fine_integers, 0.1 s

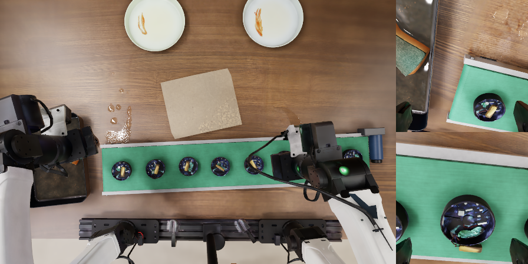R 214 -219 79, -1 0 -100, 16 -99 0, 82. L 256 333 138, -1 0 -100, 31 -95 0, 82. Camera 288 32 749, 1 0 -100, 0 -100 0
21408,-21927,7892,31283,2443,-229,8239,25577,33313,13775,30995,4968,-178,8197

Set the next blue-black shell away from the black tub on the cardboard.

21404,-22209,7992,31317,2011,-227,8280,25593,33308,13754,30997,4944,-195,8290
